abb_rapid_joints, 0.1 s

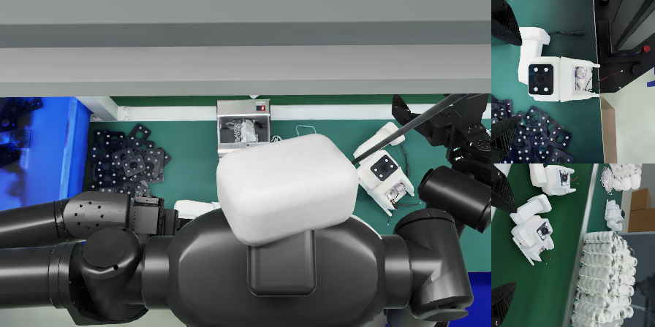R joints 19 -7 -27 -153 18 69 60, 378 -333 239, 78 22 -58, 28 -96 0, 92. L joints 120 86 73 -165 -56 -15 -75, 82 217 168, 0 0 -100, 8 100 0, 92. Camera 43 42 1270, 16 0 -99, -1 -100 0
T_ROB_R: MoveAbsJ [18.8,-7.0,-27.3,-152.6,18.2,69.4,59.7], vmax, fine, tool0;
T_ROB_R: g_MoveTo 92.4;
T_ROB_L: MoveAbsJ [120.3,85.8,72.9,-164.7,-55.6,-15.2,-75.5], vmax, fine, tool0;
T_ROB_L: g_MoveTo 92.4;

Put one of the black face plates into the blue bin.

T_ROB_L: g_MoveTo 89.5;
